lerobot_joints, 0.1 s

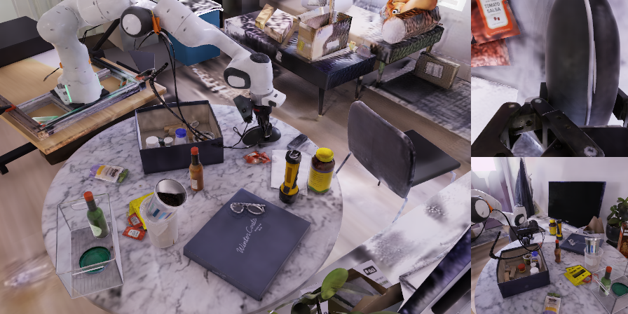R joints 32 69 -10 -57 16 132 -37, 705 361 37, 6 8 -100, -83 56 0, 62. Camera 1427 -648 972, -50 57 -65, 75 66 0
{"j1.pos": 32.4, "j2.pos": 68.8, "j3.pos": -10.1, "j4.pos": -57.4, "j5.pos": 16.0, "j6.pos": 131.7, "j7.pos": -37.5, "grip.pos": 71}

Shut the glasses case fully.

{"j1.pos": 32.6, "j2.pos": 67.1, "j3.pos": -10.4, "j4.pos": -60.1, "j5.pos": 16.3, "j6.pos": 132.7, "j7.pos": -36.6, "grip.pos": 24}
